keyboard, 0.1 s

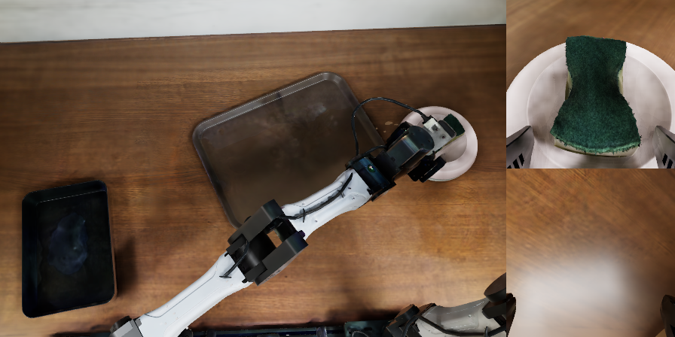R 544 760 191, 10 99 11, 78 -14 61, 93. L 382 856 379, 71 47 52, 59 -1 -81, 77. Camera 916, -1 94 35, 100 1 0

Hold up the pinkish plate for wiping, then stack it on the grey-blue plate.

L> a10 r10 s7 z11
